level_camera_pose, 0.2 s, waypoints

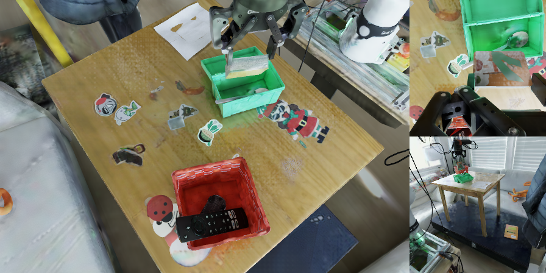R 77 380 348, 0 100 -3, 98 1 19, 70. Camera 548, 0 89 45, 100 0 0
R519595337500600497598501519070

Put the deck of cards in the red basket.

R518594337500600500599500517030
